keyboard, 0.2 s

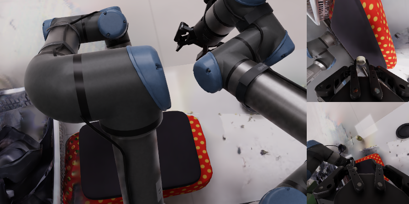R 100 761 614, -33 92 21, 90 37 -24, 60. L -47 930 518, 28 63 -73, 40 61 68, 31. Camera 1213, 0 86 51, 100 0 0

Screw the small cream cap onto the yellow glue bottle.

R> a3 f8 w4 e1 j2 L> d2 r2 w10 k4 q5 j4 x31
